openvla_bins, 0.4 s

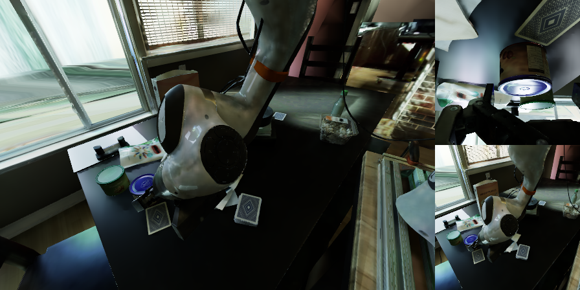R -169 124 473, -52 34 78, -62 48 -62, 89. Camera 463, -4 -80 -59

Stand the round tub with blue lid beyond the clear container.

128 128 128 128 128 128 254
